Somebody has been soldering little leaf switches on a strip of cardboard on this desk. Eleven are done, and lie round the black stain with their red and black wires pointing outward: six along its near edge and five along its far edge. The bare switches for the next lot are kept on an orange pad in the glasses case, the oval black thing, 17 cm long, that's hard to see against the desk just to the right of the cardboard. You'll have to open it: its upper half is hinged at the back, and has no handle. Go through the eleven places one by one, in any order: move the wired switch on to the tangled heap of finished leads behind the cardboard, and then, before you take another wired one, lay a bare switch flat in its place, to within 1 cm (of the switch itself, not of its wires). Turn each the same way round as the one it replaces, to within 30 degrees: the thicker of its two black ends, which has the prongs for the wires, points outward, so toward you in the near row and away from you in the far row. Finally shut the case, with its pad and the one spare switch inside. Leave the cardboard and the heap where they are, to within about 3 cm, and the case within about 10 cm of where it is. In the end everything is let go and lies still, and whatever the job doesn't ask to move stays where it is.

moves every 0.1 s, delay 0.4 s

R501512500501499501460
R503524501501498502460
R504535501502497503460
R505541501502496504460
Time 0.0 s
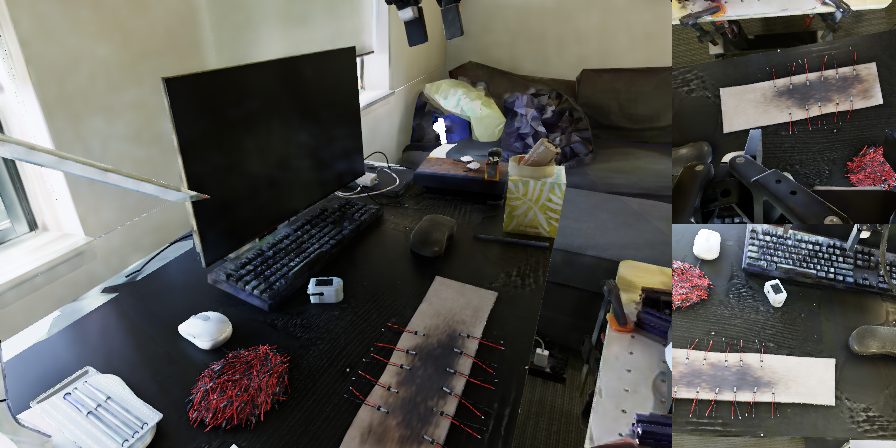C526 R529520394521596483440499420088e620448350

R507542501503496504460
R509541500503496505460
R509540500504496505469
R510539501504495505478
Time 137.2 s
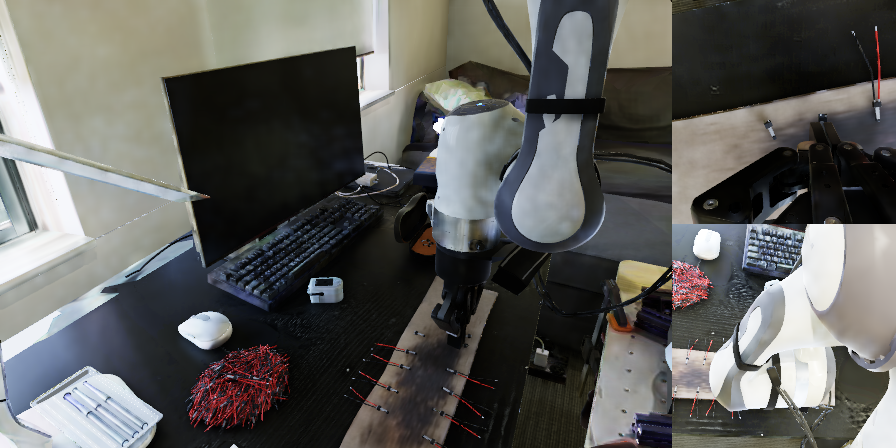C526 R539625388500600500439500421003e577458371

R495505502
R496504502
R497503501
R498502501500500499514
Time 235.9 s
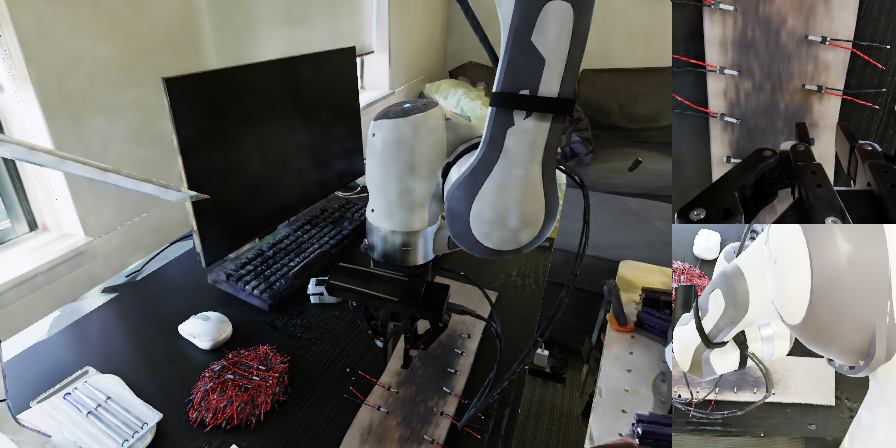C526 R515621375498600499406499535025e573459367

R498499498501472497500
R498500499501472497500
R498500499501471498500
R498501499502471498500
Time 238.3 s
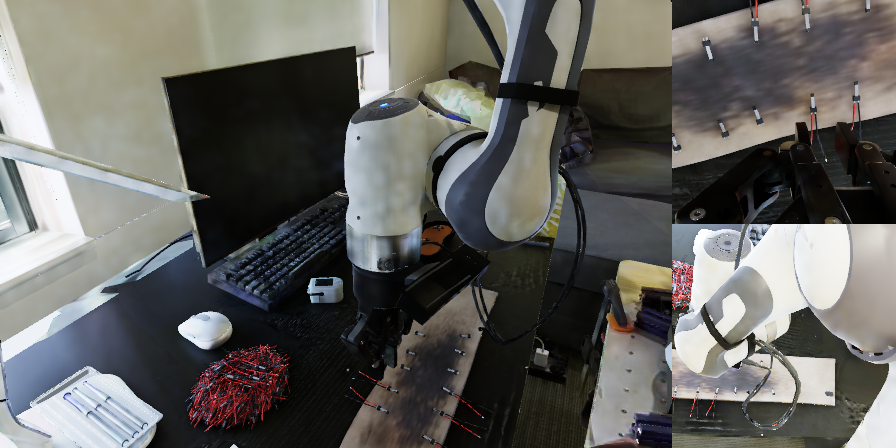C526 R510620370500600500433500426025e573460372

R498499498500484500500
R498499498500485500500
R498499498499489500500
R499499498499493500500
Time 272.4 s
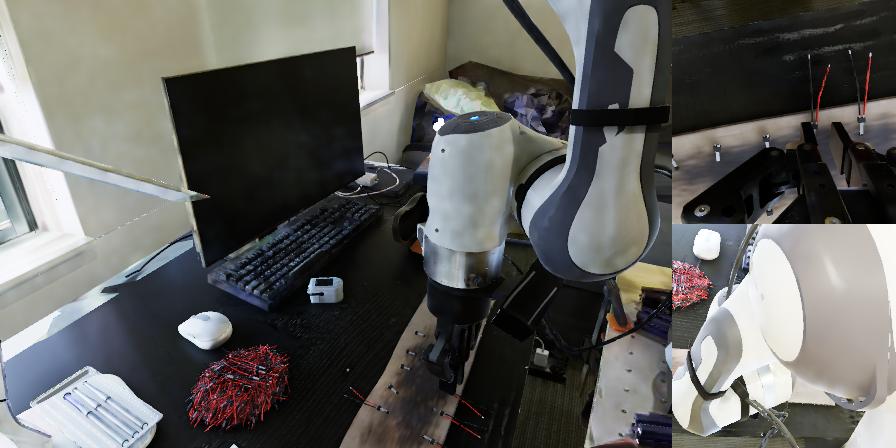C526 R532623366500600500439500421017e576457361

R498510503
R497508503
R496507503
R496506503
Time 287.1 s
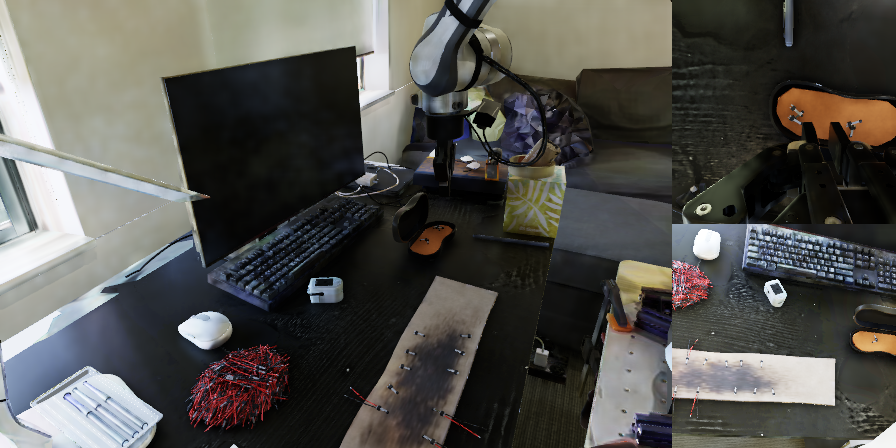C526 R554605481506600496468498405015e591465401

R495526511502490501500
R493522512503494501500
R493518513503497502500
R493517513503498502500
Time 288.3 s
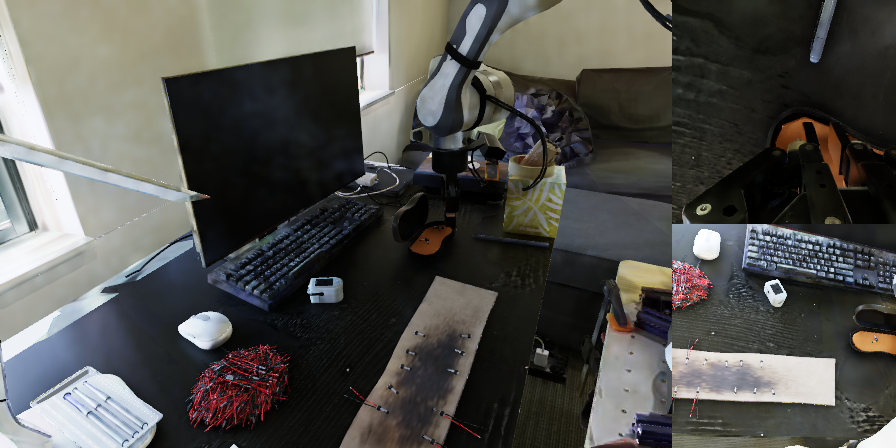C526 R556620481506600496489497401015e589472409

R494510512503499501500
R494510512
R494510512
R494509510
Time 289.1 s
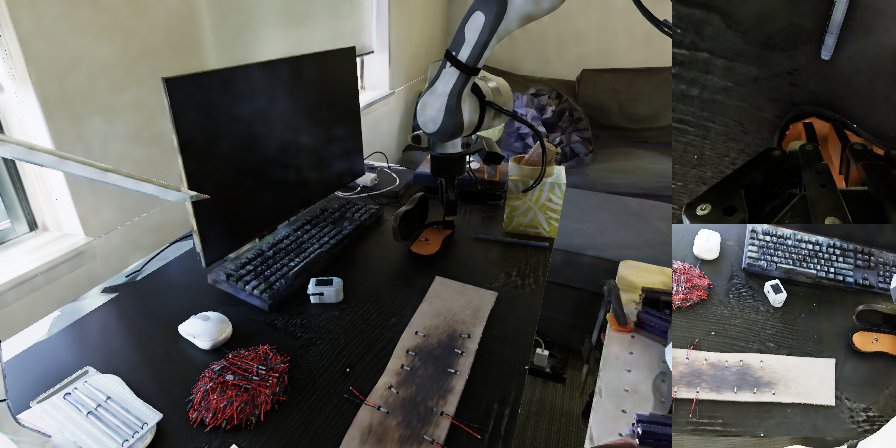C526 R555623483505600498491499400015e589474411

hold
R500499498
R501499498
R501499498
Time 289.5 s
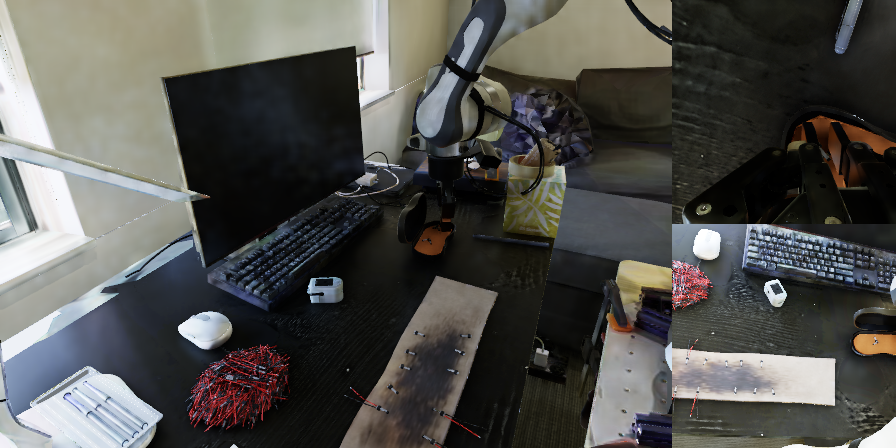C526 R555624485505600499490499400015e589475412

R501499498
R501499498
R501499498
R501499498
R501499498
R501499498
R501499498
R501499498499500500485
R501499498499500500485
R501499498499500500488
R501500498499500500492
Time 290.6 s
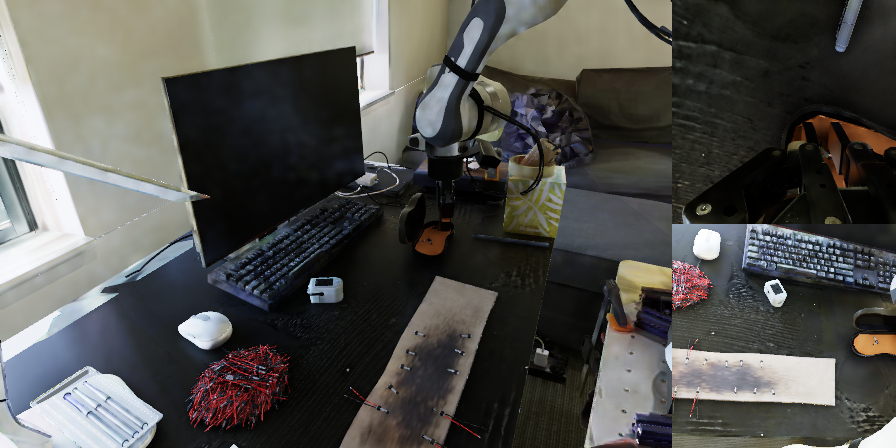C526 R555624485505600499490499401015e589475412

R501499498499500500492
R501499498499500500492
R501496498
R501494498
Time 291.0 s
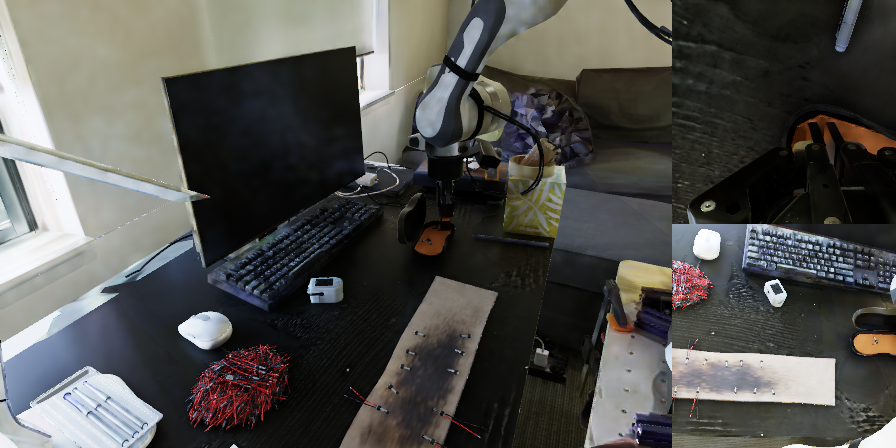C526 R555624485505600499490499401008e589475412

R501485498
R500478498
R501466499
R501458499
R501452498
R501450497
R501450496
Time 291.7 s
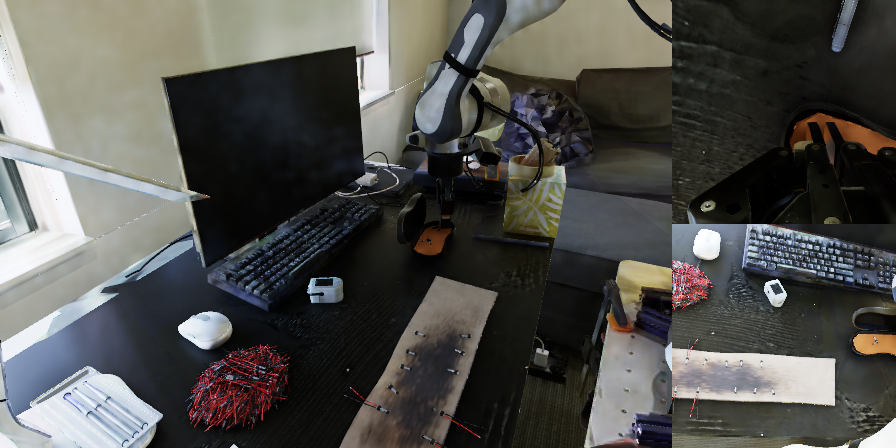C526 R555621485505600498490499401008e590473410

R501451496
R501465496
R500479496
R500491496
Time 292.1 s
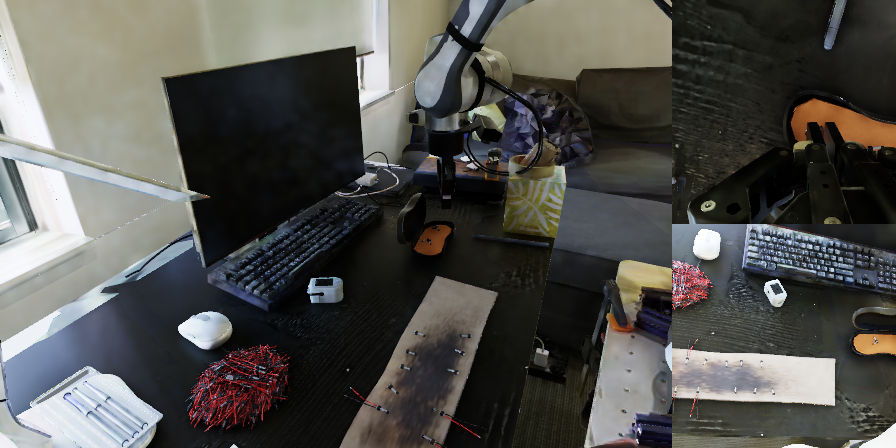C526 R555608485506600499490499401008e592467405

R499498497
R499499498
R498498500
R498498501
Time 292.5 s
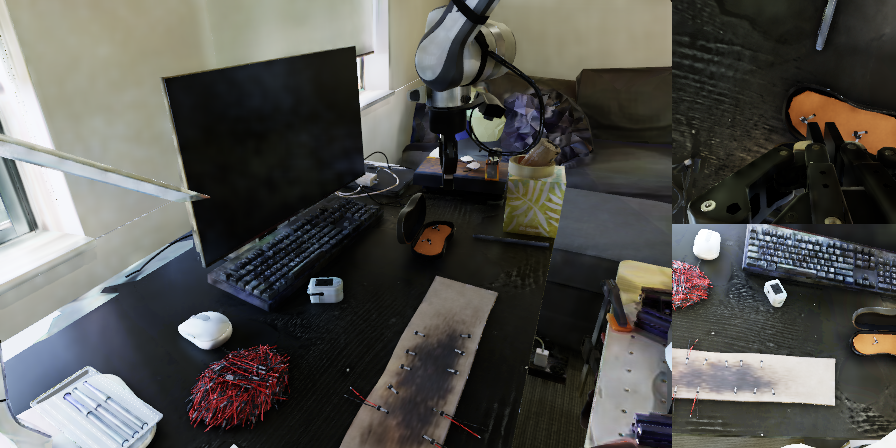C526 R555599485506600499489500401008e594463400

R499498501
R499498501
R499498501
hold
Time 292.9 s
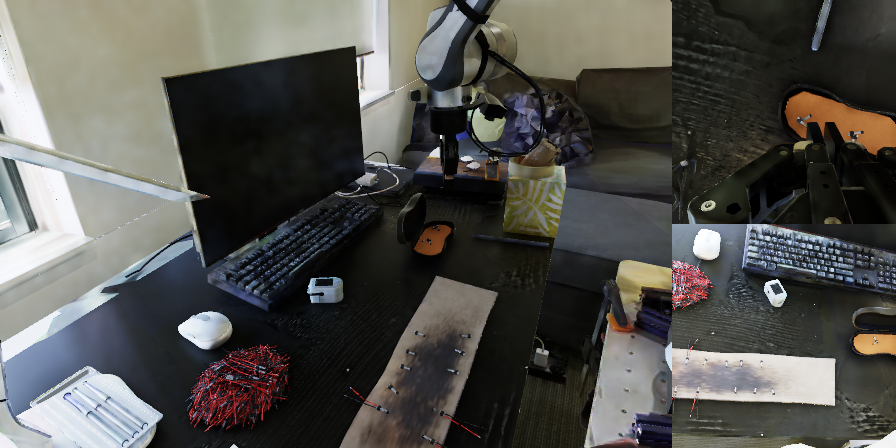C526 R555600484505600498489499401007e594463400

hold
hold
hold
hold
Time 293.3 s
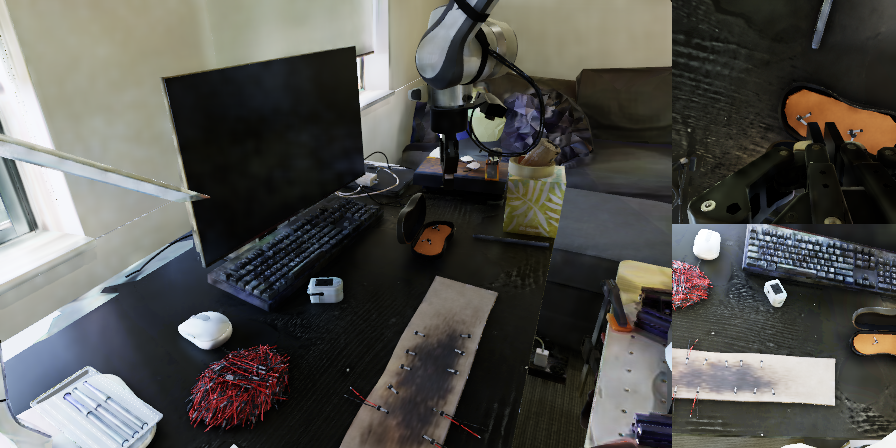C526 R555599484505600498490499401007e594463400

R499500499e500500500
R496501496500501500492e498499498
R490502490500503500492e497498496
R484502483501505500492e494497493
R477503474501508499492e492496489
R471504467502511499493e490494485
R467504460502513500493e489493482
R465505455503515500493e489492479
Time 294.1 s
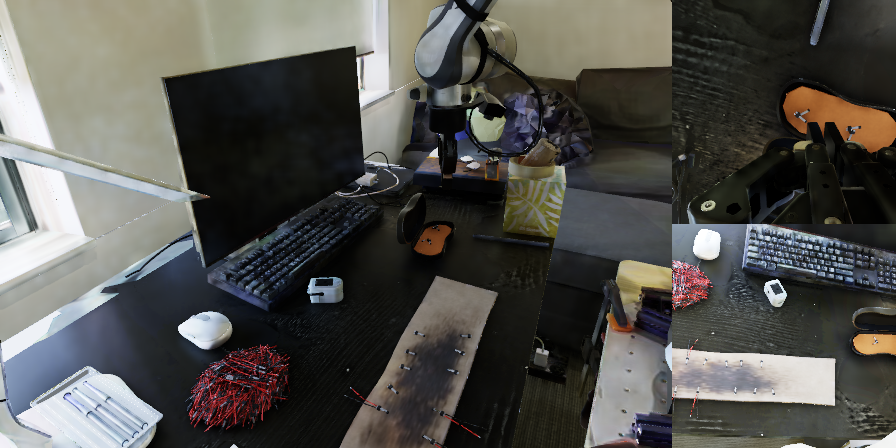C526 R553599483504600498489498401007e594463399

R465505450504516500493e489491477
R465506446505518500493e490490475
R466506441505519501493e491490472
R468505437505520501493e492489471
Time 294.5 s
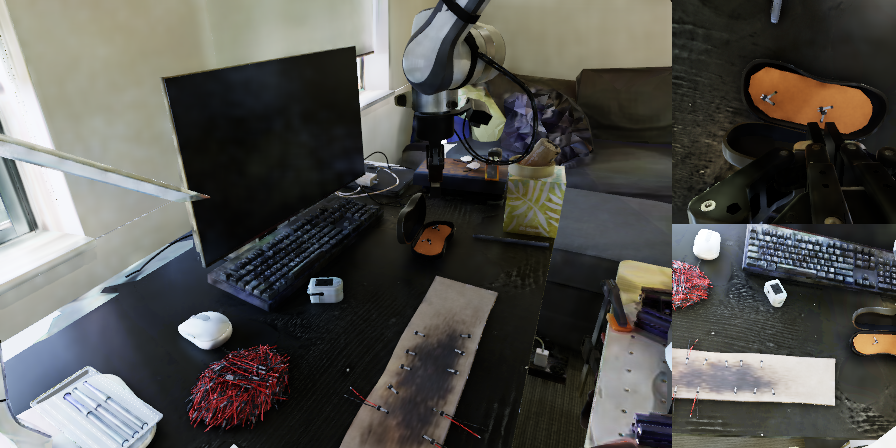C526 R544601472505600496480497402007e591462396

R470505433505521501493e493489469
R474505430504522501493e495489468
R477505427504522502493e497489467
R482504427504523502493e500489467
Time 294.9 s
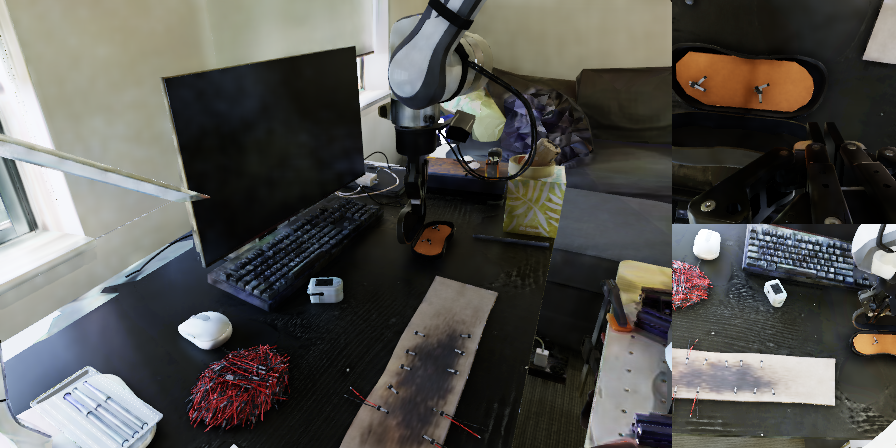C526 R532603454505600497465499406007e587459389

R487504426505523502493e502489467
R492504427505524502493e505489468
R496503428504524502493e507489469
R501503430504523503493e509490470
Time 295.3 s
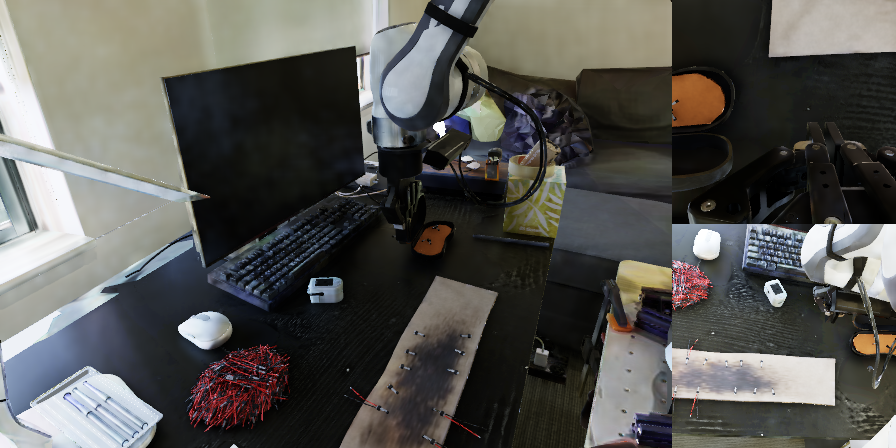C526 R523605432505600497447500415007e585457381

R505502433504523503493e511490472
R508502435503522503493e512491473
R511502438503522503493e514491475
R513501442503521504493e515492477
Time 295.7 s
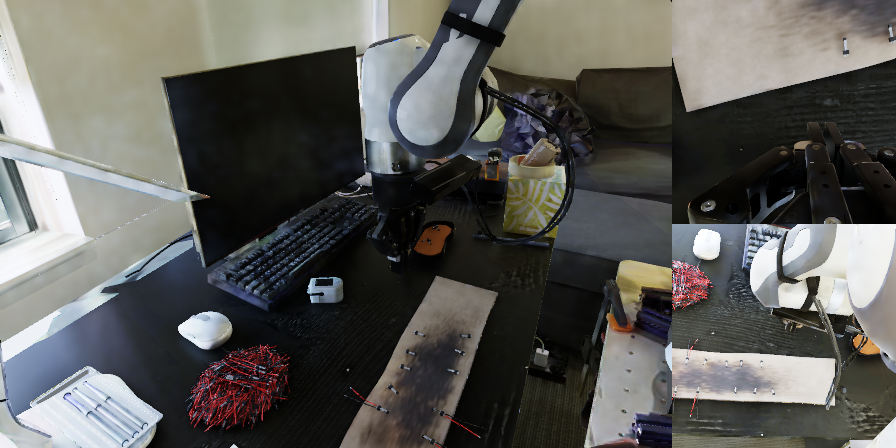C526 R521607408505600498431502428007e585455373

R515501447502520504493e516493480
R516500452502519504493e516493482
R516500457502518504493e516494485
R516499462502517504493e516494487
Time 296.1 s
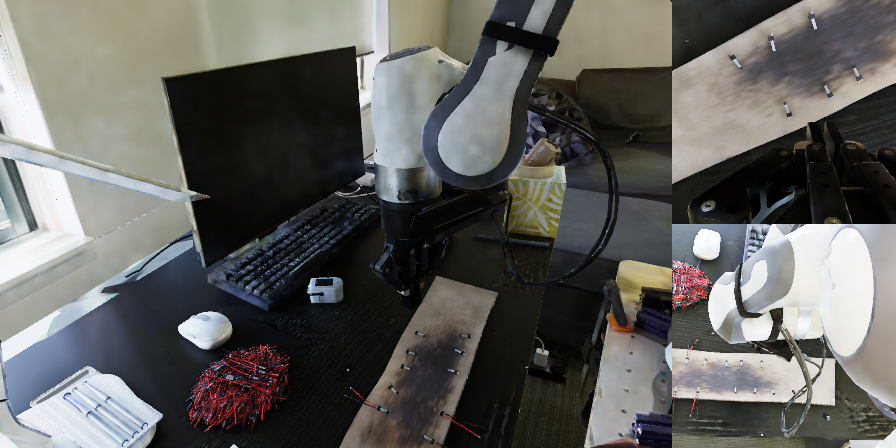C526 R523609388505600499418503443007e587453366

R515499467501515503493e515495489
R513498473501513503493e514496491
R510498479501511503493e512496493
R506498484501509504493e510497495
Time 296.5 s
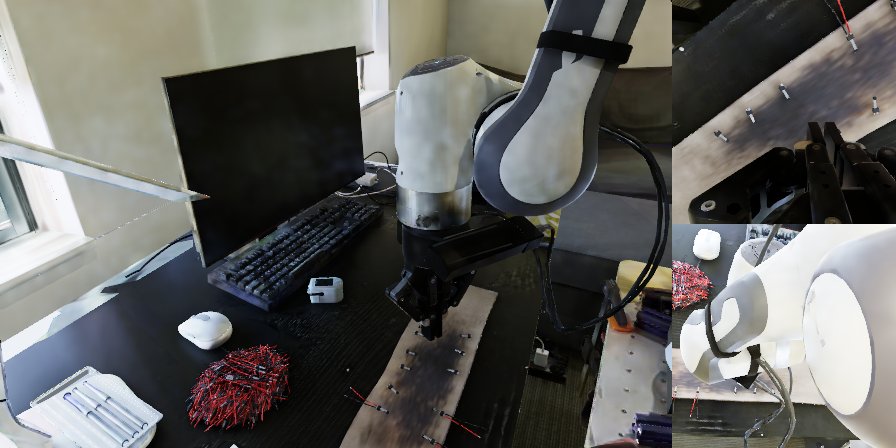C526 R529611373504600499410503457007e590451361

R503498488501507504493e508498496
R500497492501505503493e506498497
R498497494501503503493
R497497496501503503493
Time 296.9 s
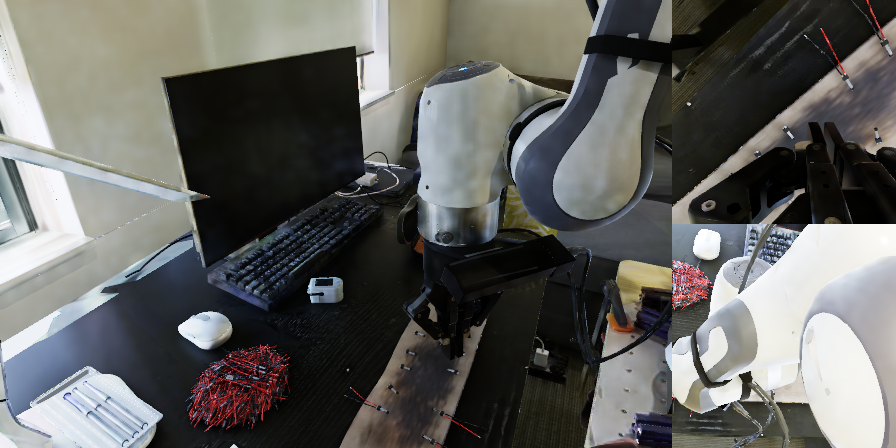C526 R533611367503600499406503466007e592450359

R497497497501502503493
R497498497501502503493
R497498497501502503493
R498498497
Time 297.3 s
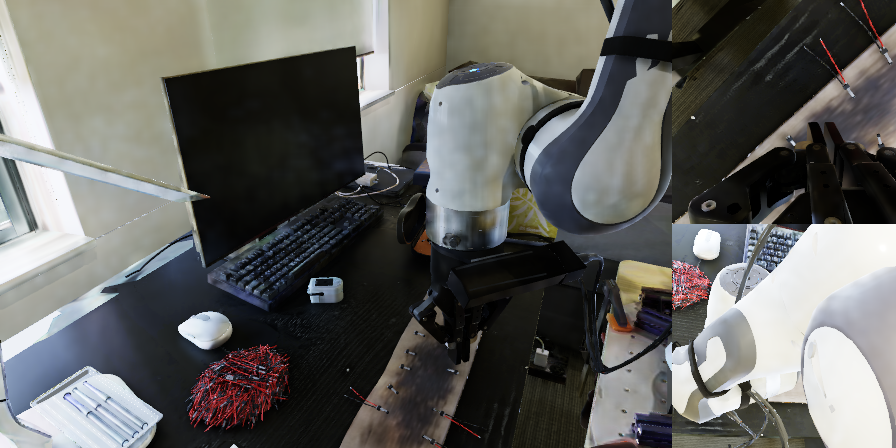C526 R534611365503600499405502469007e593450358

R499498498
R499499499
hold
hold
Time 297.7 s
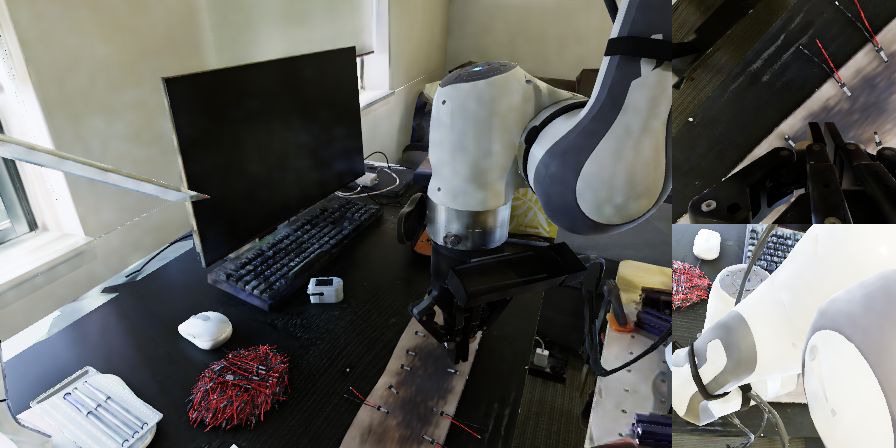C526 R534611365501600500405501470007e594450358

hold
R500510501
R500519500
R501529501
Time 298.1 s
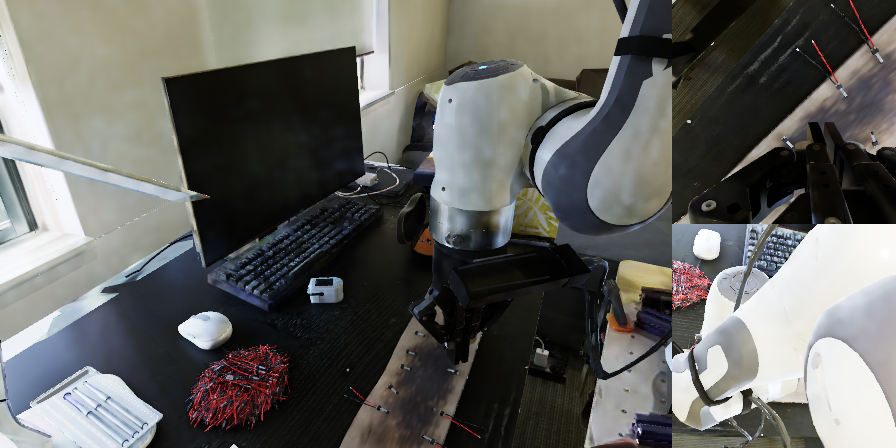C526 R533610364500600500404500470007e594450358

R501536501
R501539502
R499539503
R496534503
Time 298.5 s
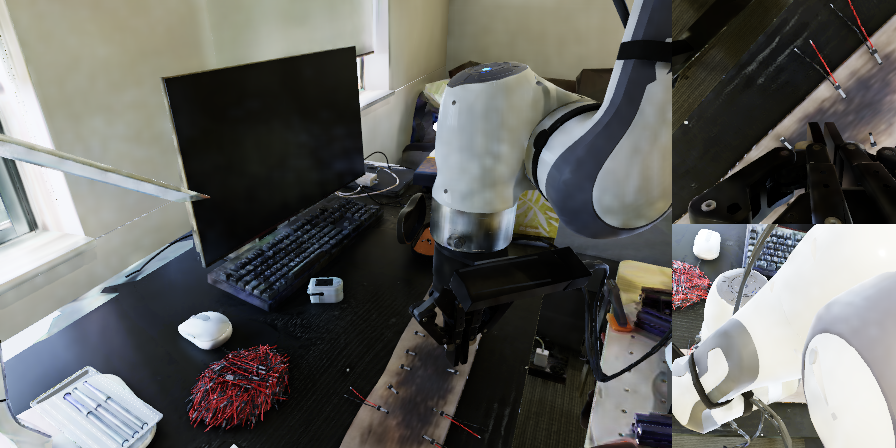C526 R533612364499600501405499470007e591451358

R494528504
R493522504
R493517505
R494513505
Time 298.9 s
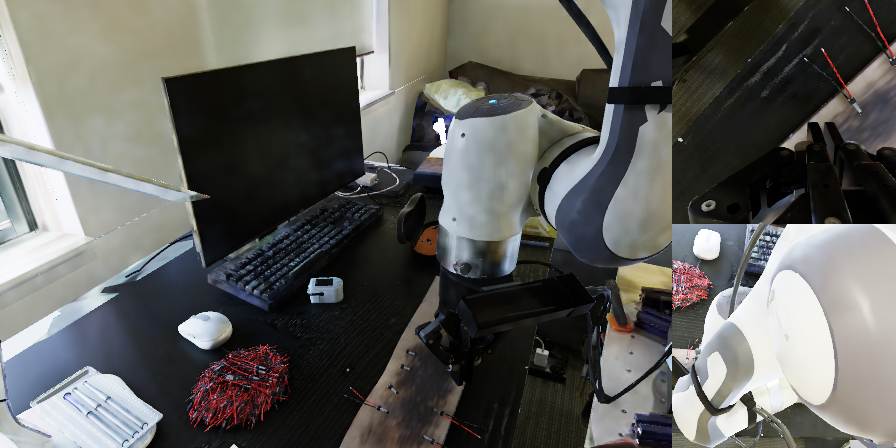C526 R535620363499600500405499470007e582454360

R495511505
R495510504
R495509504
R495508504
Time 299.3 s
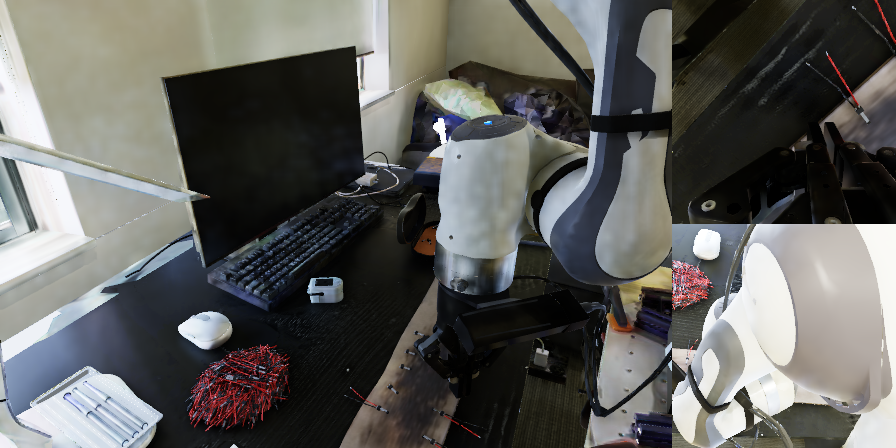C526 R535624363499600500405499470007e576457360

R495508505
R496508505
R496507504
R497506503500500499514
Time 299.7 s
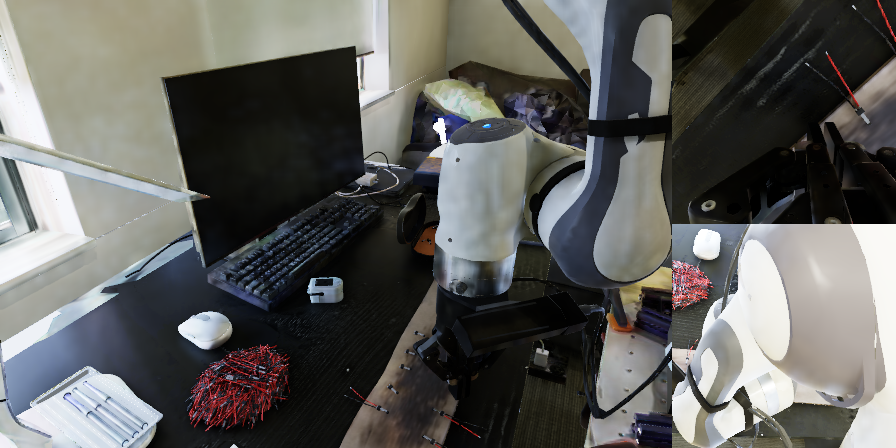C526 R535624363499600500405499470007e575458360

R498504501500499499510
R500501500500499499510
hold
R501493500
